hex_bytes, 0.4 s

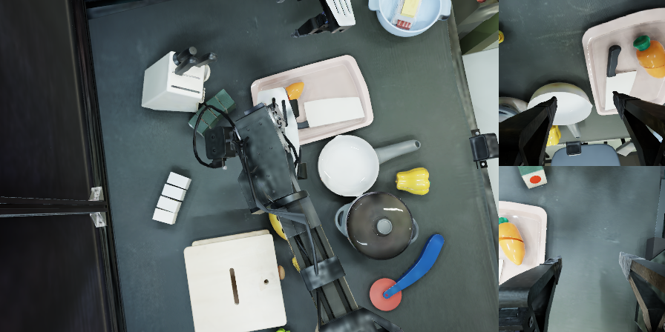R 70 670 334, -59 79 -17, -34 -6 94, 60. L 78 684 106, 29 96 5, -11 -1 99, 59. Camera 776, 0 99 10, 100 0 0

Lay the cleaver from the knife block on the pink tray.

8008008008008008000007FC8027F5800800800000
